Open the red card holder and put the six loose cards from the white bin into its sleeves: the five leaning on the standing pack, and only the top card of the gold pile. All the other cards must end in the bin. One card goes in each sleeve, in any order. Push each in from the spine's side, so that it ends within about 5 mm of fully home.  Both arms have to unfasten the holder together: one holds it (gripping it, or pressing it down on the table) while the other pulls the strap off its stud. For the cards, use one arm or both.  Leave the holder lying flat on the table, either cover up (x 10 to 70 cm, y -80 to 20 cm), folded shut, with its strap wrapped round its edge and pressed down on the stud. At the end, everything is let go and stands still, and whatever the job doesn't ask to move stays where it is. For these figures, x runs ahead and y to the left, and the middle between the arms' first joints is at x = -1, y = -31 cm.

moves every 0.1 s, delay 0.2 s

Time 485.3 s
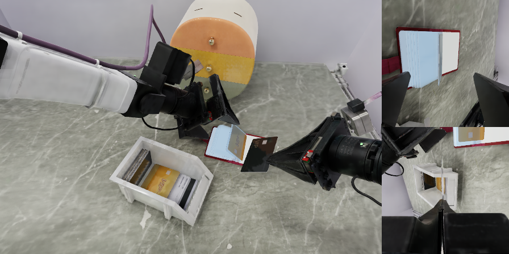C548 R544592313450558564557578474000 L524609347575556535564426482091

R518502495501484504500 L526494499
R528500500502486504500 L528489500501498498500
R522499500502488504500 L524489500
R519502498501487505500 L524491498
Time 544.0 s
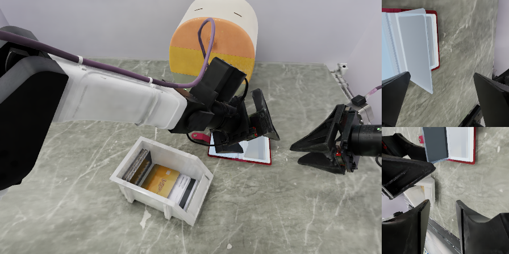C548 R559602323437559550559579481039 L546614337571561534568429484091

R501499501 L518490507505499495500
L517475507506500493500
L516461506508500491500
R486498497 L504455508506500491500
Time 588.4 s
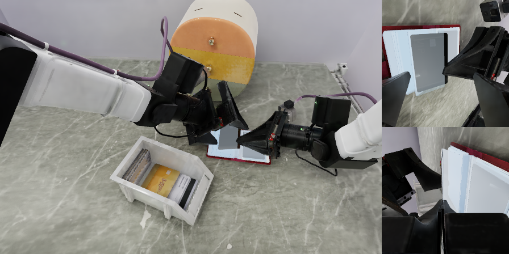C548 R533617343416529546530595495001 L528613345573558536565425488091

R502498501 L500496501
R501498501 L500496501
L501496501
L501496501
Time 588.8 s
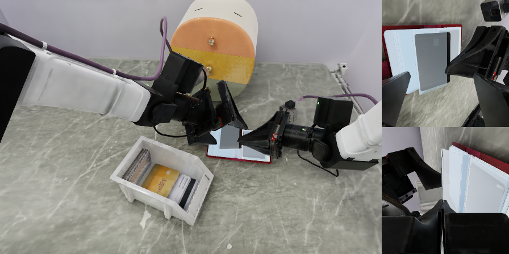C548 R534617343415527545528596496001 L527613345573558535565425488091

L501496501
L502496501
L502497501
L502497501
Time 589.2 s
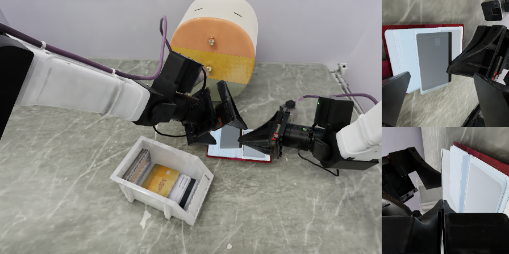C548 R534616343415526545527596496001 L527613345573558535566425488091

L502497501
L502497501
L502497501
L502495502
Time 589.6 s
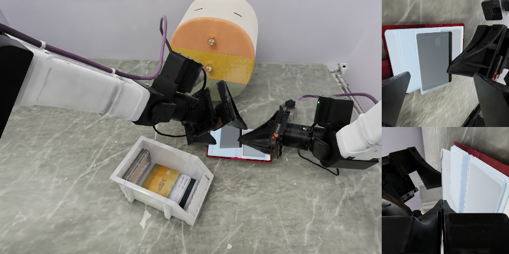C548 R534616343414526545527596496001 L527613345573558535566426488091

L502494501
L505494501
L508494501502501499500
L511494501502502499500
L514494501502503498500
L517494501502503498500
L519494503503502497500
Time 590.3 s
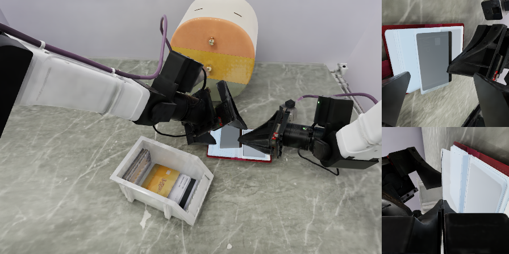C548 R534616343414526544527596495001 L527613345572559535566426488091

L521495502503503497500
L523497501503503497500
L520502500501503497500
L517505500501502498500
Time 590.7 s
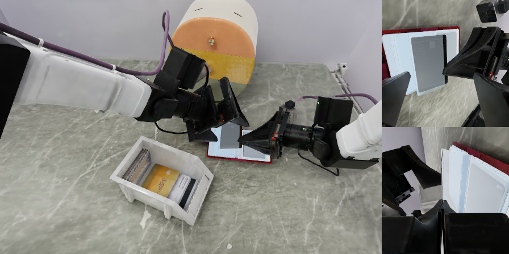C548 R534616343414527544527596494001 L529611346573558536566426486091

R500500502501501500514 L515506500500502498500
R500500502501501500508 L514506500500502498500
R501502501501500496508 L514504500501502497500
R503504501500500492500 L514502500501502497500
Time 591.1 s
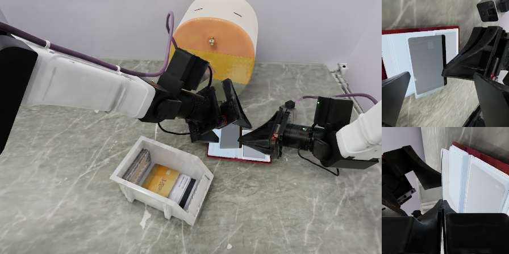C548 R534616343415527545527596495011 L530613346573559535567427486091

R504506500499500489505 L514501500501502497500
R505504500499500487500 L514501501501502497500
R505504499499500486506 L514501500501502497500
R504506497499499485500 L514501500501502497500
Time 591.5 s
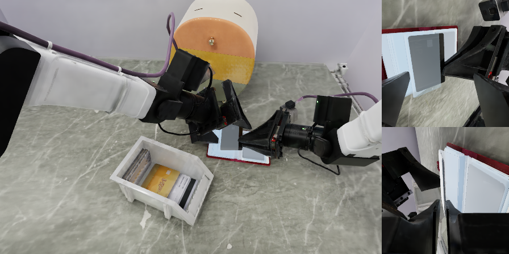C548 R535618344417533545534594494013 L530613346572559535567427486091

R503508496498499485505 L513500500501502497500
R502509495498498485500 L510498500501501497500
R501507495498498489500 L506499500
R500504495499498492500 L503499500
